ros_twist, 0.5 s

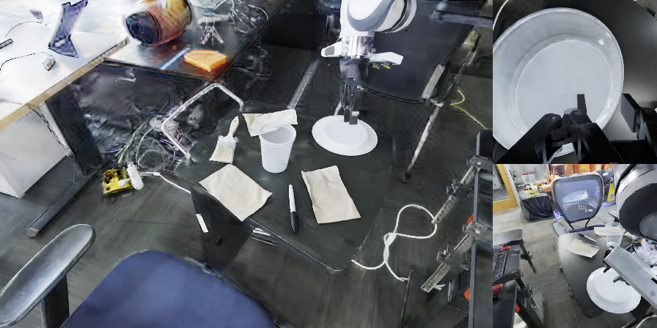R 506 -197 65, -24 39 -89, -45 77 46, 41. Camera 427 585 599, 34 -63 -70, -88 -47 0

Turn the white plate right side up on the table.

twist: {linear: {x: 0.046, y: -0.083, z: -0.003}, angular: {x: 0.10, y: 0.06, z: 0.01}}
gripper: {position: 0.076}
